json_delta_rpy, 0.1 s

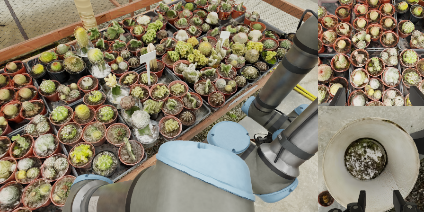R -90 -570 -117, 2 15 -99, 58 80 14, 42. L 375 336 449, 48 1 -88, 0 -100 -1, 88. Camera -74 52 789, 45 -33 -83, -59 -81 0

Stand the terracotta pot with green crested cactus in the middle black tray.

{"right": {"position": {"x": 2.0, "y": -6.8, "z": 30.7}, "rotation": {"roll": -0.4, "pitch": 0.3, "yaw": -1.2}}}
